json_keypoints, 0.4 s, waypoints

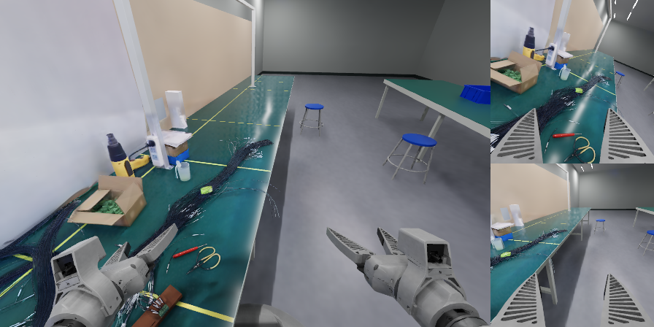R 215 -252 227, 93 1 -37, 0 -100 -3, 119. L 211 262 222, 93 1 -37, 15 -93 33, 119. Base. Camera -115 25 639, 85 0 -53, -1 -100 -1
{"right": {"points": [103.6, -253.0, 270.9, 215.1, -182.0, 229.0, 215.2, -321.1, 224.6]}, "left": {"points": [99.6, 260.4, 266.6, 221.0, 197.1, 244.7, 200.8, 326.8, 198.9]}, "base": [0.0, 0.0, 0.000]}

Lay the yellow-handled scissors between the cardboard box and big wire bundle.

{"right": {"points": [103.3, -253.0, 270.9, 214.8, -182.0, 228.9, 214.9, -321.1, 224.5]}, "left": {"points": [99.3, 260.5, 266.6, 220.7, 197.3, 244.6, 200.5, 326.9, 198.9]}, "base": [19.8, 1.0, -0.026]}
